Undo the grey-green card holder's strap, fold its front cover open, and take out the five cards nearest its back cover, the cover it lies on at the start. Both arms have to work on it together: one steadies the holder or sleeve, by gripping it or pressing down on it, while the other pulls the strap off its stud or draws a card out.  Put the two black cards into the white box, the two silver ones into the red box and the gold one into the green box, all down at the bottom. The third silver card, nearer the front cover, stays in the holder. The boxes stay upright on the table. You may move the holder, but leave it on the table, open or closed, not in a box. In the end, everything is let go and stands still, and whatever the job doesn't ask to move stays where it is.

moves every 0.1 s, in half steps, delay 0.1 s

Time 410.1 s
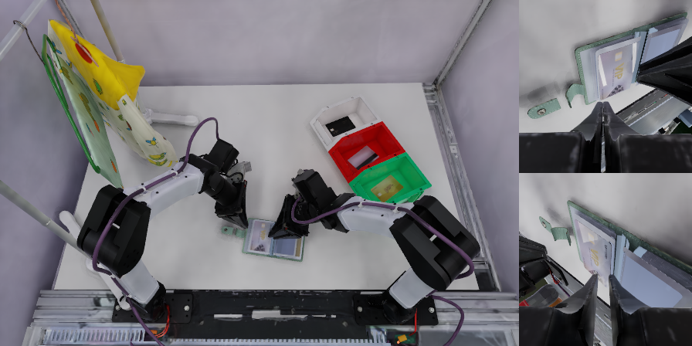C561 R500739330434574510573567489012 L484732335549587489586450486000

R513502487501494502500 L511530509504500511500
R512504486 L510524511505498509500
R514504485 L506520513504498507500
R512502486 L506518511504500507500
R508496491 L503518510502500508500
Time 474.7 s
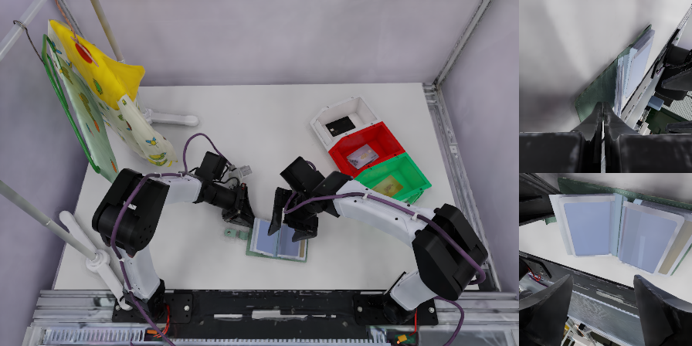C561 R506727326460591505591541489065 L491740338580558486557419492000

hold
hold
hold
R530494501498502501460
R559486500499502504460
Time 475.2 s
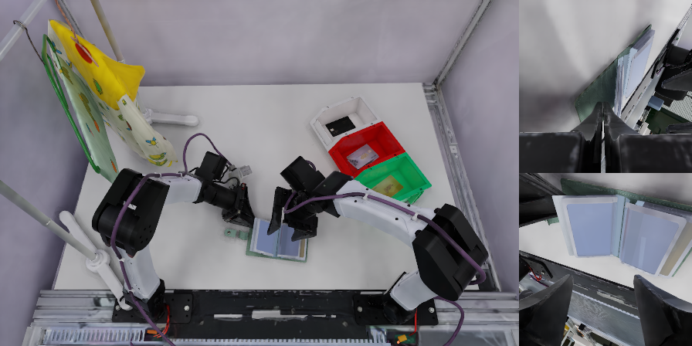C561 R506727326459591505590541489060 L491740338580558486557419492000

R556486499499500503460
R562492491499498503472 L511492496
R561502487498494501477 L523486493
R574524481496494499491 L532476490
R581530484495496497500 L535466493
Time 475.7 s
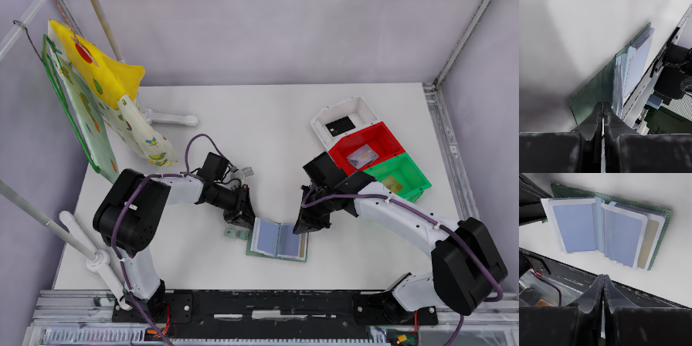C561 R517725328456589508588545487000 L493740336580558484558419493000

R554522485496494499500 L535456499506496498500
R527514485496492499500 L538450507510496499500
R506506486496490499500 L539450511514494498500
R500504485496492499500 L540456514515494500500
R500504485495494497500 L532464521515492500500
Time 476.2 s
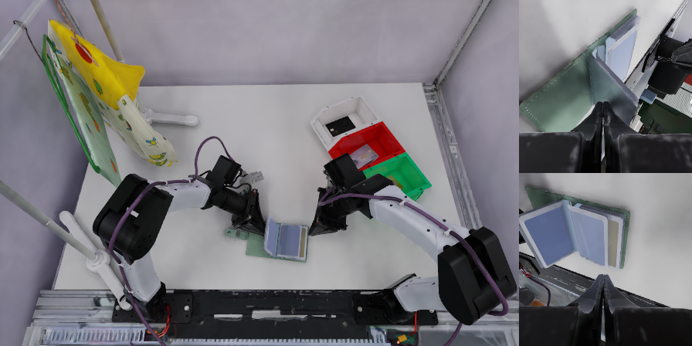C561 R526728328456589508588545487000 L499736330579558480558419495000

R500504487495496497500 L531468526514492498500
R500504487495498497500 L531470532516492497500
R499504490 L533470531518492496500
R500502494 L529470533518494496500
R501502496 L530472534518494496500
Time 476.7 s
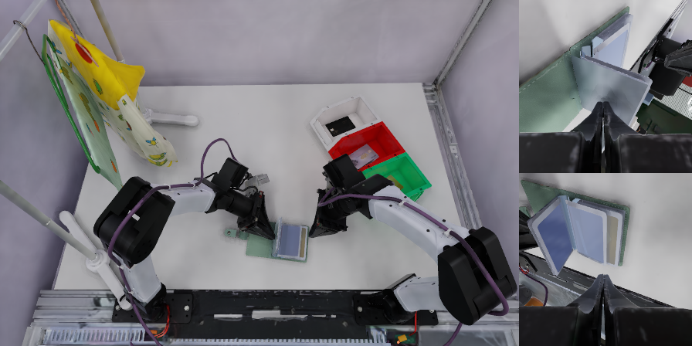C561 R526728327456590506589544488000 L503735328579558479559419496000

L529472537520494496500
L533474538520494496500
L533476536520494496500
L527476538518494496500
L521478539518494496500
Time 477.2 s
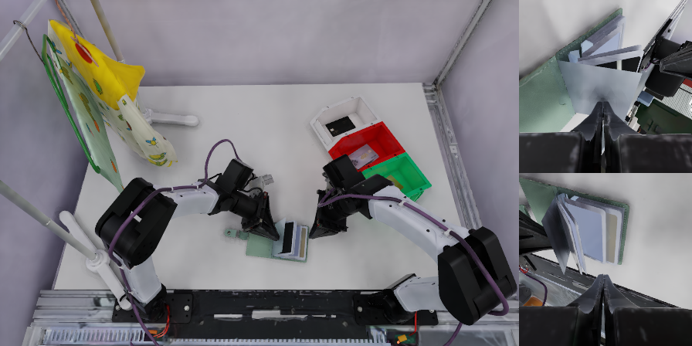C561 R526728326456590505589544488000 L505734327579558479559419495000

L517478541516494497500
L517480539516494497500
L517480539516494497500
L512484532513494496500
L507490521510496497500
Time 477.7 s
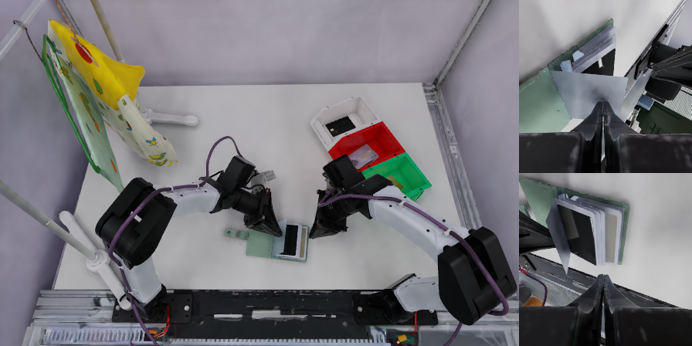C561 R526728326456590505589544488000 L507733330579558483558419493000

L501494510506498498500
L501496504
L501494502
L500494500
L500494500
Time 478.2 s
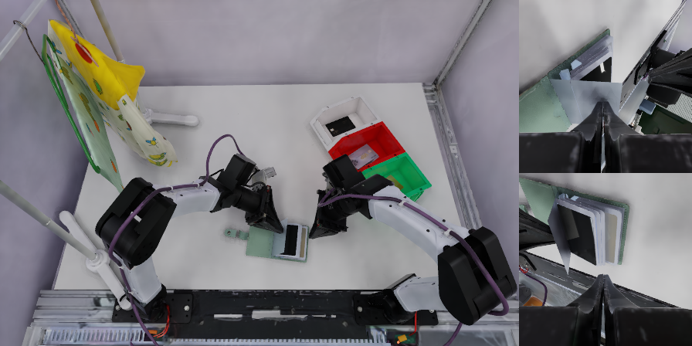C561 R526728326456590505589544488000 L508732332580559485558419491000

L500494500
L502494499
L502494499
L502494499
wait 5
L479496500498500501514
L461492502498500501509
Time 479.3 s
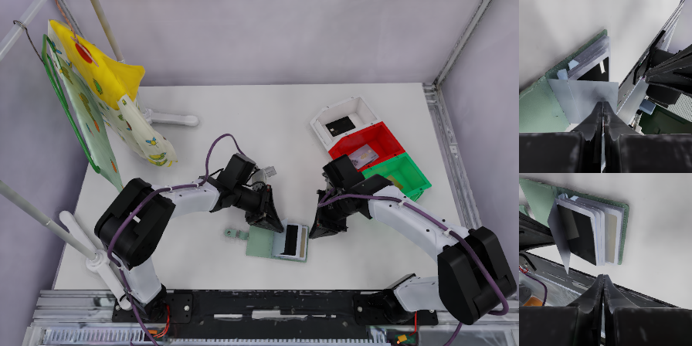C561 R526728326457590505589544488000 L508732332580558486558419491000

R492506502499500496500 L440488503499500504508
R486510502499500490500 L428490498498502507500
R487510504499500490500 L439500486494504508500
R485506511503502489500 L444510476491506511509
R486496521505504490500 L449514472489506512509
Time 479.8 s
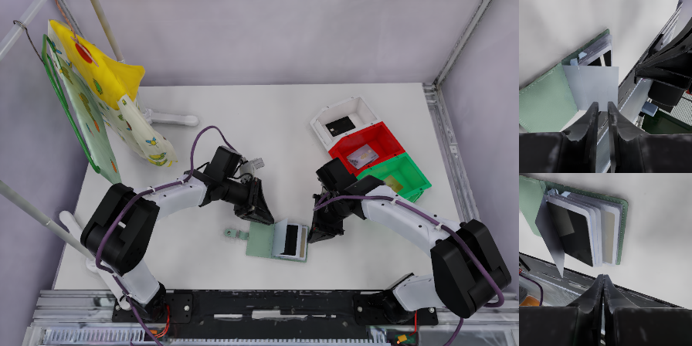C561 R525731324460592501591540488000 L501727336580559491558420488010

R483494524508502491500 L448514475489506512507
R488494521506502494500 L458510480490504509500
R491494518506502492500 L462512481492504509500
R493494517504504494500 L469512481493504511500
R489494518504502494500 L467512483493504511500
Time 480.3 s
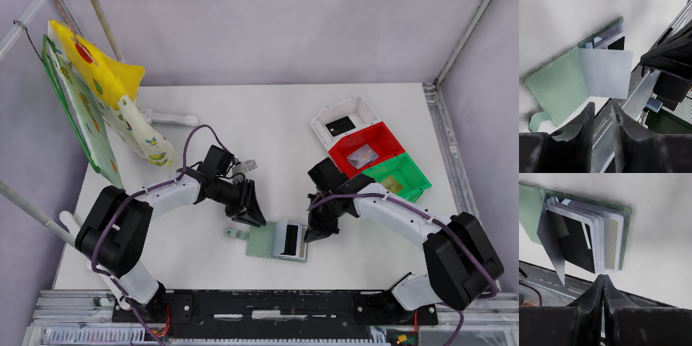C561 R523733325465594501593535488000 L495728335577563489562422489017

R490494516504502492500 L467512488494502513500
R490494516504502492500 L466512492495500512500
R492492513504502492500 L467512494495500512500
R495492512504502494500 L472512492497500509500
R499492511505502496500 L479512492497500509500
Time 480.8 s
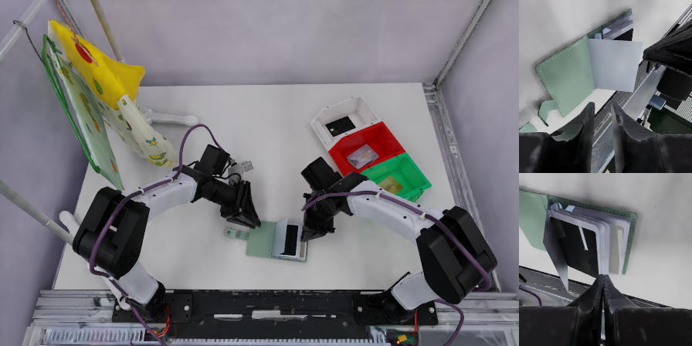C561 R521734326468595501594532488000 L491728334575565488564424489017

R499490511 L483512493496502508500
R499490511 L485512492496500508500
R499490511 L487510492494500506500
R499490509 L487510492494500506500
R498492507 L487510494496500506500
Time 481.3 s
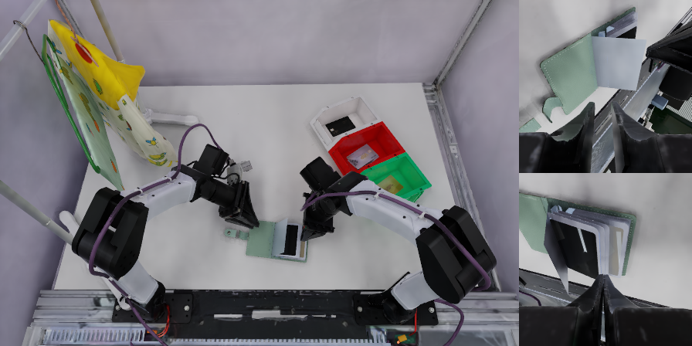C561 R521733326469595503594531488000 L490728334574566488565425488017

R501494502 L490508495
L495506497
L497504497
L499504498
hold
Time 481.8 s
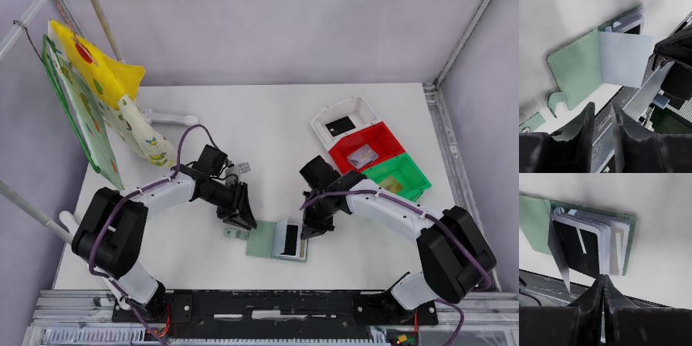C561 R521733327469595503594531488000 L489729333573567487567426489017

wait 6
R478498505502500506500 L494504500498500494500
R456500508501500510500 L488504502496500489500
R439500511503500516500 L482504502496500482500
R429502514502500518500 L480506496495502477500
R427508515500502519500 L487508487494506481500
R427510515499502517500 L498504486495506485500
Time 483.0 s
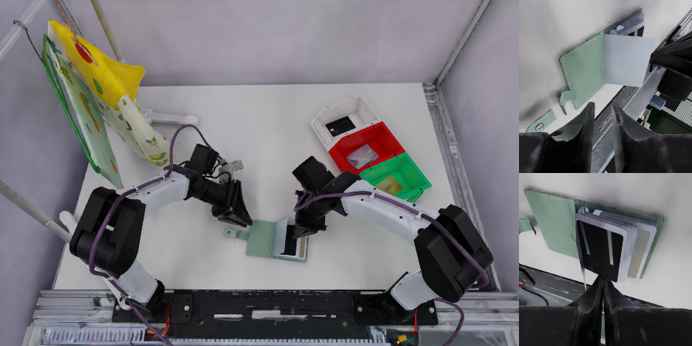C561 R514732327464593505593536489000 L485729336576564489563423491017

R425512516499502517500 L506502486496506489500
R423512516499502517500 L506500486497506490500
R426518518499502517500 L505502484496506493500
R427520515500502515500 L505502484496504493500
R445518513500502513500 L504504486494504496500
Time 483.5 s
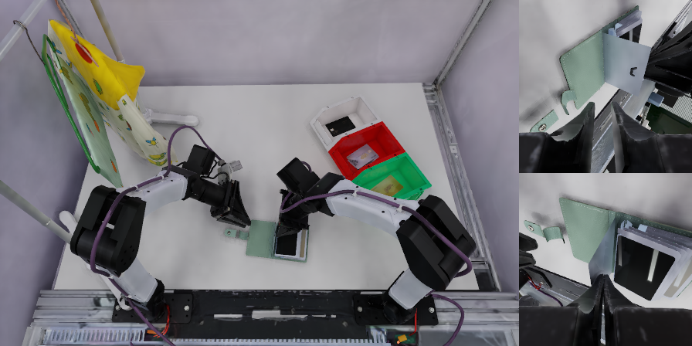C561 R503733329458590506590543489000 L485729335578561488560421490017

R461512510501500510500 L503504489495502497500
R506500506499502503500 L503500495
R544492499498500494500
R551492496498500492500
R568492491496500489500
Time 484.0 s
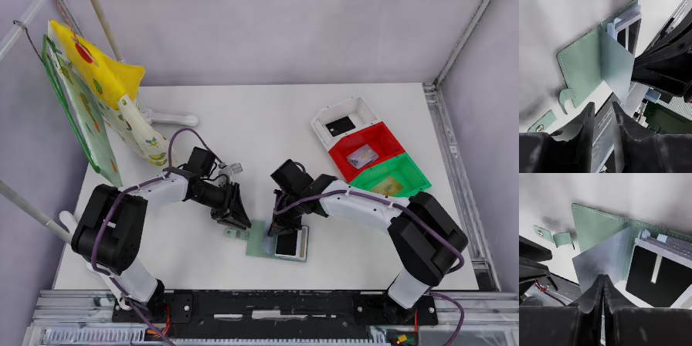C561 R500734330456590506589544488000 L485730334579559486559419491017

R571498486498498486500
R575512480494496483500
R561518480495494485500
R555522482495494485500
R549522484496494487500
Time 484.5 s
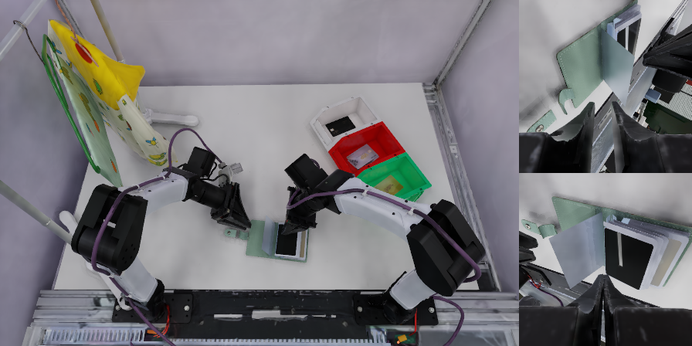C561 R509731329460592506591540487000 L485730334579559486559419491017

R550522486496496487500
R548520487498496488500
R542518488498496488500
R540518487499496490500
R538518488499498490500
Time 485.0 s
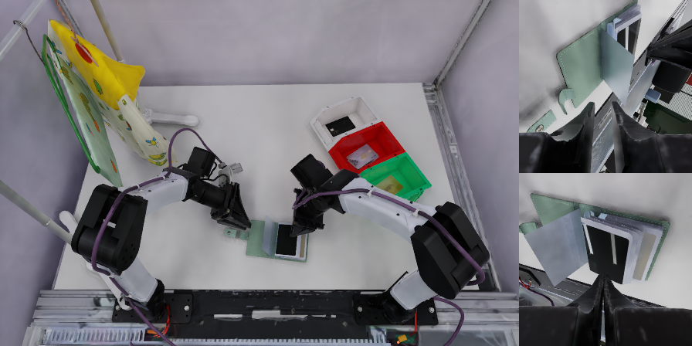C561 R514731328465593504593536487000 L485730334579559486559419491017

R541518489497498490500
R534516489497498490500
R529516491498498492500
R522516491498496494500
R518516490498496494500
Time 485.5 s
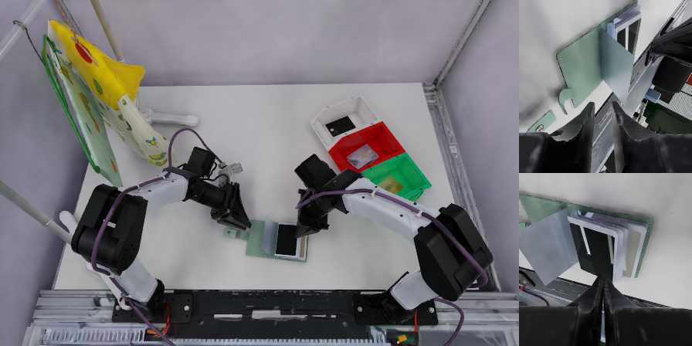C561 R517732328467594504593533487000 L485730334579559486559419491017

R518516490498496494500
R518514492498498494500
R517512493
R511508496
R504502499
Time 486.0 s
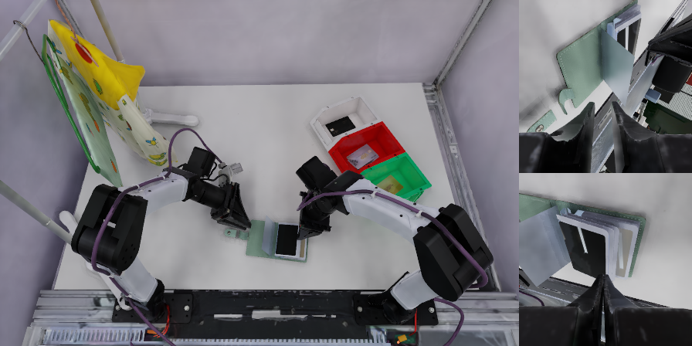C561 R519733327469595503594531487000 L485730334579559486559419491017

hold
hold
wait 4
R498504501 L520482498502500514500
R496510501 L542462495504500526500
R496510501 L543458497504500526500
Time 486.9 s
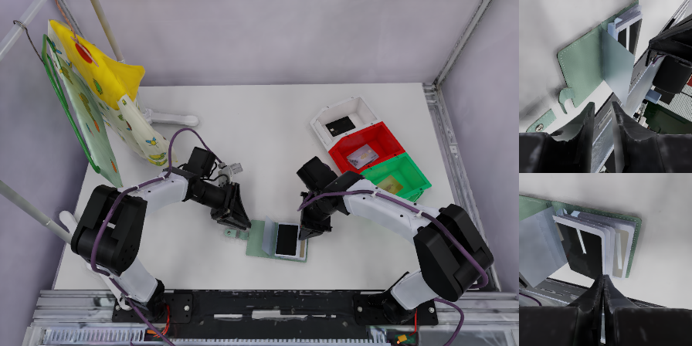C561 R520734327470595503594531488000 L486729333577561485561421492017

R494514502 L555454508507498521500
R491516505 L556468509504494518500
R492516507 L557494507500492515500
R491514505 L564506504501494508500
R493518504 L544522511499494504500
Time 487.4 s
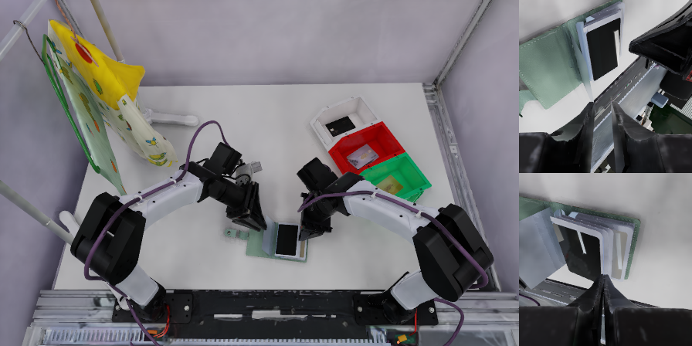C561 R520734327469595503594531488000 L496723330570570485569429487017

R493522504 L529528524503494501500
R494526502 L506528532504494501500
R495528504 L493528530506496498500
R493530504 L495538525506496498500
R493532504 L498548520
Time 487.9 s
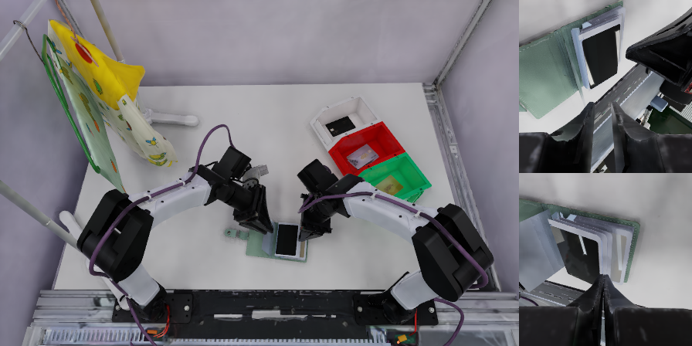C561 R520736327469595504594531488000 L499726330569571486571430489017

R493528504 L504544513
R494524502 L513536513
R493518504 L519530513
R495518504 L523528512
R494518502 L518528509
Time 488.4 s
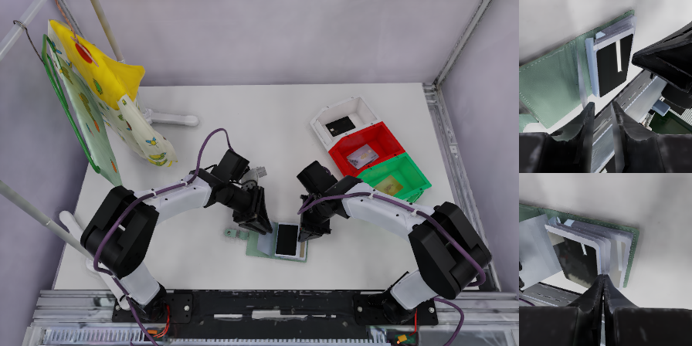C561 R520738327469595504594532488000 L499731331569571487570430489017

R494516502 L519526507
R496514501 L519524507
R497510499 L521526506
R497504499 L521526506
R497504499 L515522508
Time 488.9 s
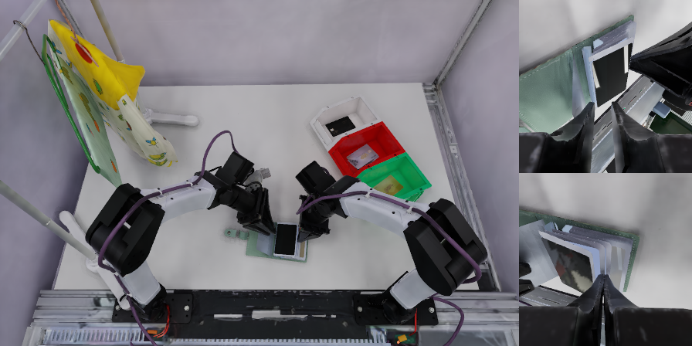C561 R519739327469595503594531488000 L502732330569571487570430489017

R497504499 L511520509
R497504499 L507518510
R497504499 L507518508
L507518508
L506518506
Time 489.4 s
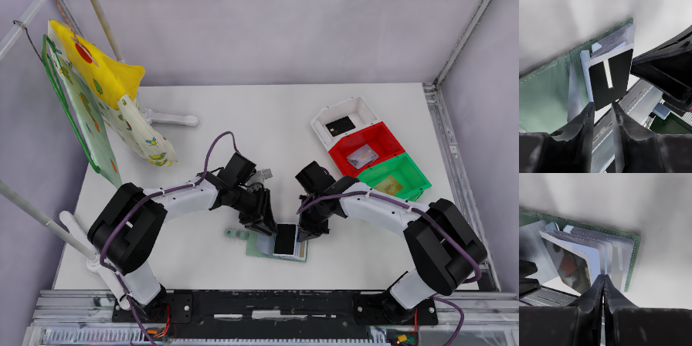C561 R519739327469595504594532487000 L503733331569571487570430489017

R501504497 L504516507
R503504497 L504508505
R504504499 L503500503
R503504497
R503504497
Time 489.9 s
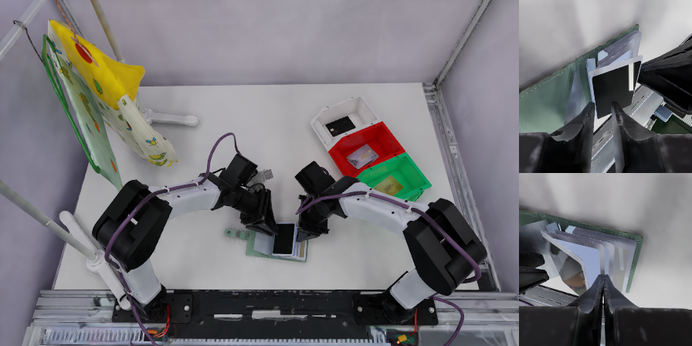C561 R519739327468595504594532487000 L503735331569571488571430489017

R504504499
R503502497
R504502499
R504502499
R510490497
R515478495
R527482493
R537484492
R537484492
R532484490
R518476496
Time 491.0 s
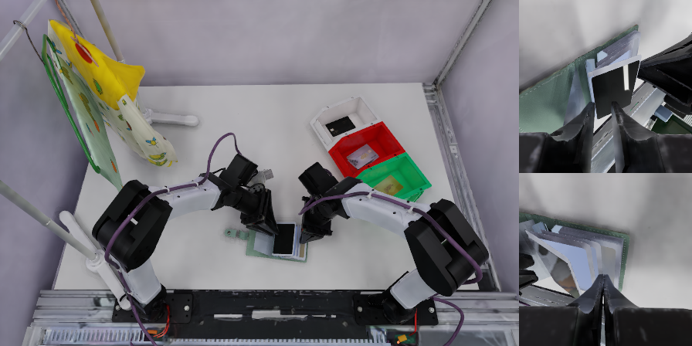C561 R522740326470595502594530486000 L503735331569571488571430489017

R509478501506496504500
R508484504506496504500
R508490504506496504500
R506494504506496504500
R506496504506496504500
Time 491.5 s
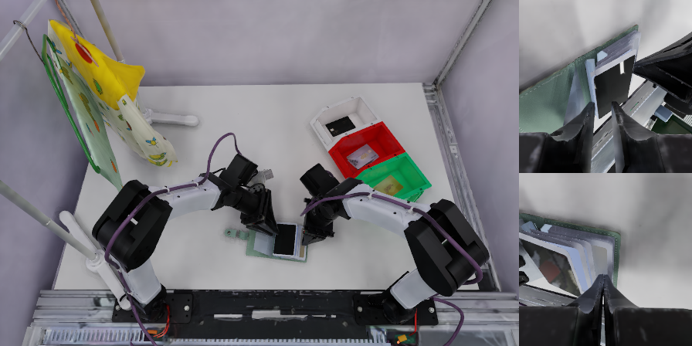C561 R523741325471596501595529486000 L503735331569571488571430489017

R506502504505496503500
R508508506505496503500
R508508506504496501500
R510508505506496500500
R510508505506496498500
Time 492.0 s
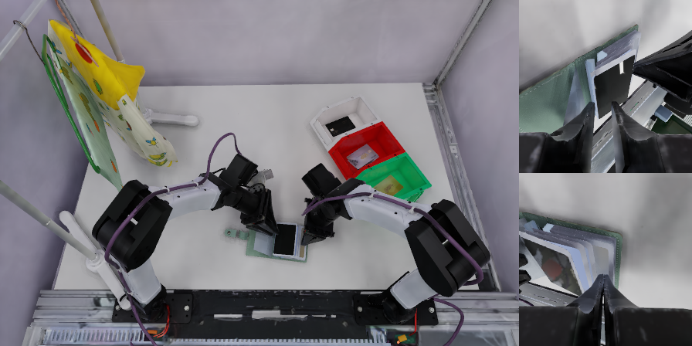C561 R522741325468595501594532485000 L503735331569571488571430489017

R510508505506496498500
R513508506506496498500
R513508506506496498500
R512508505505496496500
R513508506505496496500
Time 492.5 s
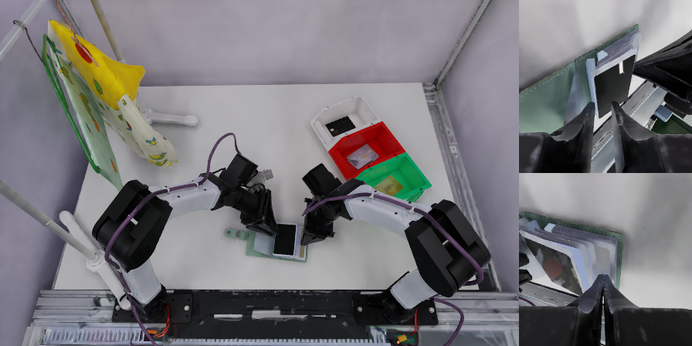C561 R522741325467594501593533485000 L503735331569572488571430489017

R513508506507496496500
R513508506507496496500
R513508506507496496500
R513508506507496496500
R513508506507498496500
R513508506507498496500
R513508506507498496500
R513508506505496496500
R513508506505496496500 L503504501
R513508506507498496500 L503508501
R513508506505498496500 L504510501
R513508506505498496500 L507514502
R513508506505498496500 L511516501
R513508506505496496500 L511518503
R513508506504496494500 L509518503
R513508506506498494500 L506520504
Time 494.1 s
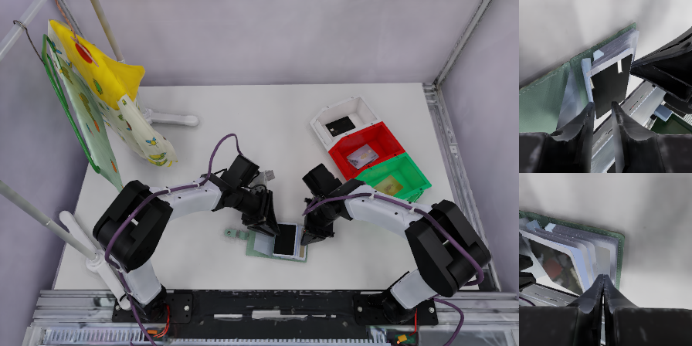C561 R522741326467594501593533485000 L504735330569571487570430489017

R513508506506498494500 L506518504
R513508506504498494500 L509514503
R514508506504498494500 L509512503
R513508506506498494500 L508510506
R513508506504498494500 L507508508
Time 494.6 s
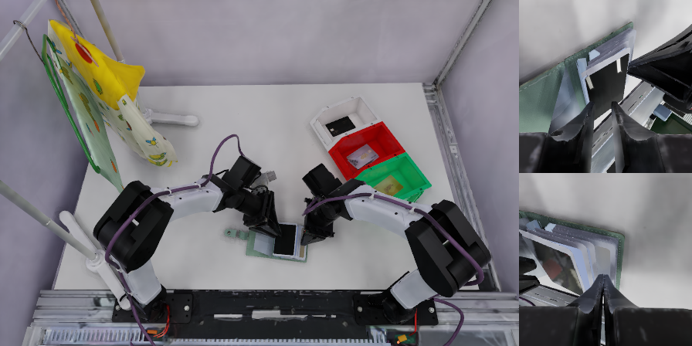C561 R522741326467594501593533485000 L505735330569571487570430489017

R513508506504498494500 L506504511
R514508506504498494500 L507504510
R513508506506498494500 L506504511
R513508506504498494500 L506506511
R514508506504498494500 L506506511
R514508506504498494500 L505506509
R513508506506498494500 L505506509
R514508506504498494500 L505508509
R513508506504498494500 L502508506
R514508506504498494500 L501510502
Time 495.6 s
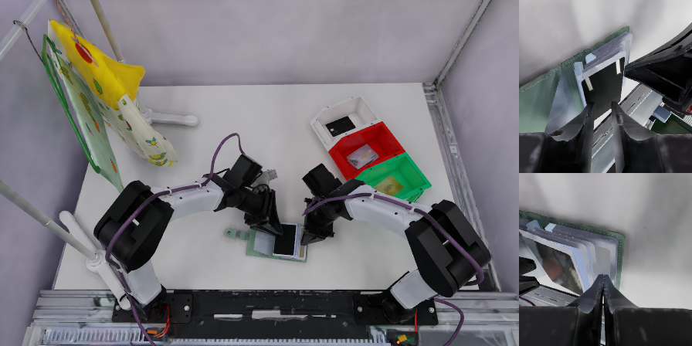C561 R522741326467594501593533485000 L506735331569571488570430489017

R513508506506496494500 L500506500
R513508506506498494500
R514508506504498494500
R514508506504498494500
R514508506504498494500
R514508506504498494500
R514508506504498494500 L490498501
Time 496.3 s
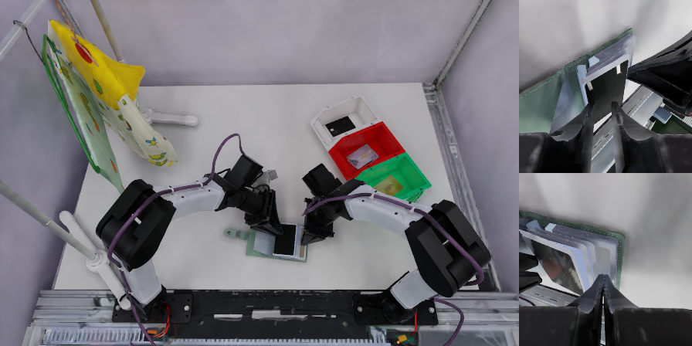C561 R522741326467594501593533485000 L506735331569571488571430489017

R514508506506498494500 L480494502
R514508506504498494500 L477494501
R514508506504498494500 L477500499
R514508506504498494500 L476504497
R514508506504498494500 L479504494
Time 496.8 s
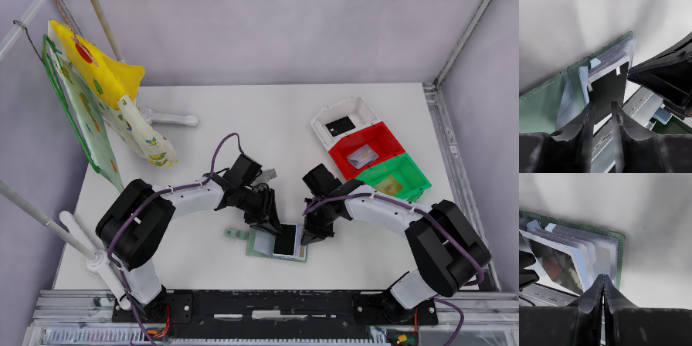C561 R522741326466594501593533485000 L506735332569571489571430489017

R514508506506498494500 L482504491
R514508506504498494500 L486506488
R514508506504498494500 L487508487
R514508506504498494500 L492512488
R514508506506498494500 L494514487
R514508506504498494500 L496516487
R514508506504498494500 L498518486
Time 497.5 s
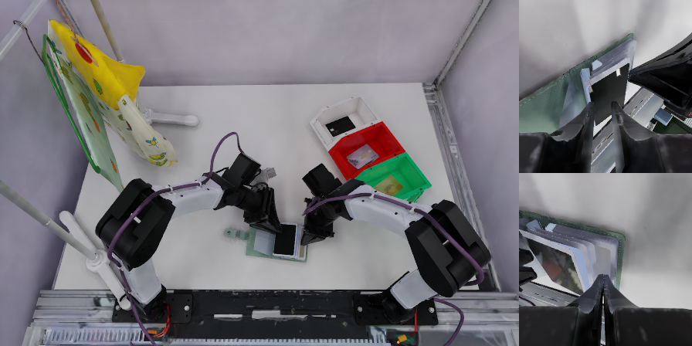C561 R522741326466594501593533485000 L506736333569571489570430488017

R514508506504498494500 L496516487
R514508506506498494500 L495514485
R514508506504498494500 L493514485494502502500
R514508506504498494500 L491514486495502504500
R514508506504498494500 L489514487495502504500
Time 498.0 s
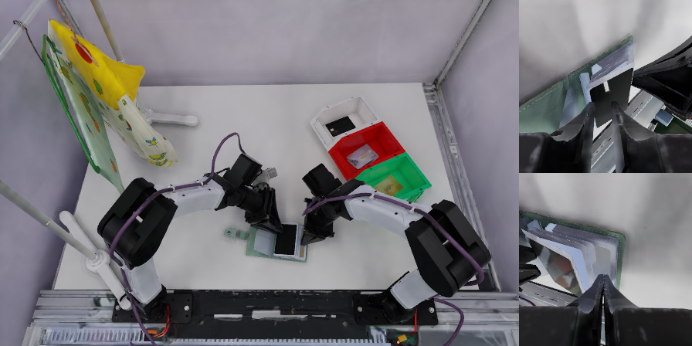C561 R522741326466594501593533485000 L506736333570571490570430488017

R514508506506498494500 L489512487494502502500
R514508506504498494500 L489510487
R514508506504498494500 L492508488
R514508506504498494500 L494504489
R514508506504498494500 L498500494
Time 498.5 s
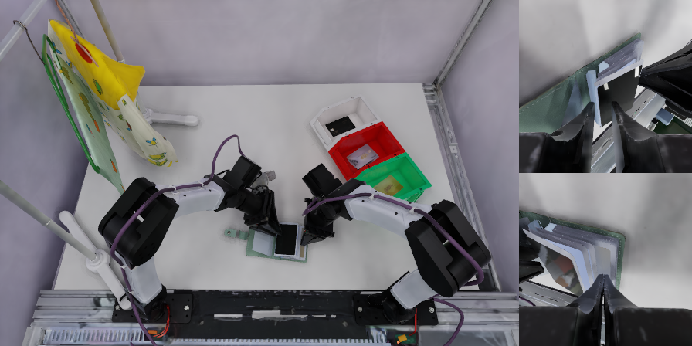C561 R522741326466594501593533485000 L505738332569572488571430489017

R514508506506498494500 L499498496
R514508506504498494500 L499498496
R514508506504498494500
R514508506504498494500
R514508506504498494500
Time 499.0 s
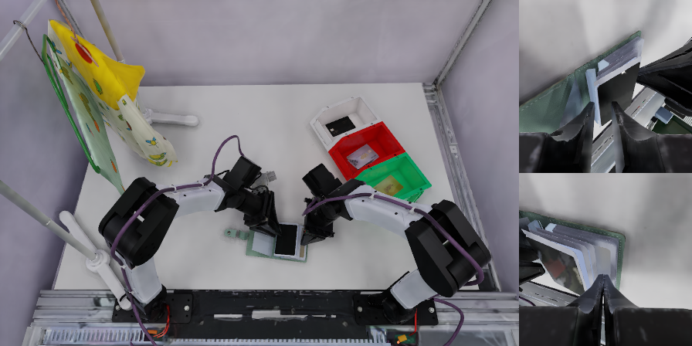C561 R522741326466594501593533485000 L505738331569571487570430489017

R514508506504498494500
R514508506506498494500
R514508506504498494500 L502500499
R514508506504498494500 L504498499
R514508506504498494500 L506498498
R514508506506498494500 L506498500
R514508506504498494500 L509496501
R514508506504498494500 L511496501
R514508506504498494500 L511496503
R514508506506498494500 L509496503
R514508506504498494500 L508496506
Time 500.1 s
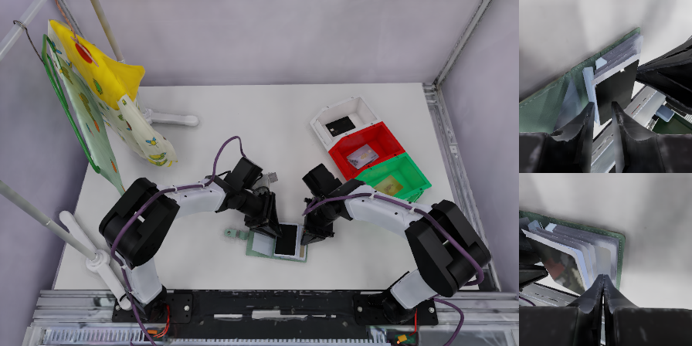C561 R522741326466594501593533485000 L506738330569571486570430488017

R514508506504498494500 L507496508
R514508506504498494500 L507496508
R514508506504498494500 L507496508
R514508506504498494500 L507496508
R514508506504498494500 L507494508
R514508506506498494500 L507494508
R514508506506498494500 L505494509
R514508506504498494500 L505494509
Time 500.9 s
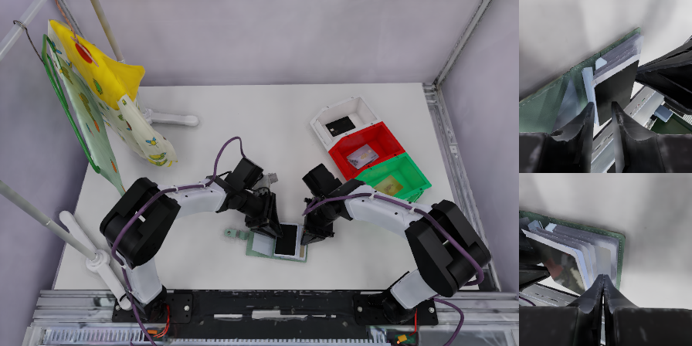C561 R522741326466594501593533485000 L506738330569571486570430489017

R514508506504498494500 L502498508
R514508506504498494500 L502498506
R514508506504498494500 L501500504
R514508506504498494500
R514508506504498494500
